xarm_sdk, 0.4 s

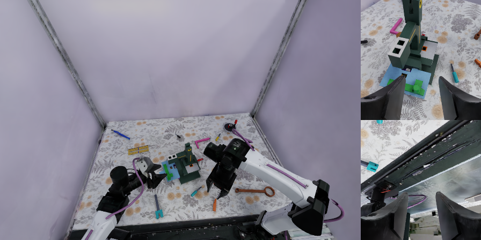R 131 -95 201, -9 11 -99, -66 -75 -3, 40. L 242 120 214, 51 -85 -14, -85 -52 1, 47. Camera -95 53 879, 70 -5 -72, -9 -100 -2
right.set_servo_cartesian([131.4, -95.4, 200.5, -178.5, 7.9, -41.2])
right.set_gripper_position(390)
left.set_servo_cartesian([242.1, 120.4, 214.1, 176.5, -82.1, -55.1])
left.set_gripper_position(460)

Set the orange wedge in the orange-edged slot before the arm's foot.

right.set_servo_cartesian([96.5, -114.5, 112.4, -180.2, -15.1, -17.4])
right.set_gripper_position(380)
left.set_servo_cartesian([242.1, 120.5, 214.0, 175.4, -82.0, -54.0])
left.set_gripper_position(461)
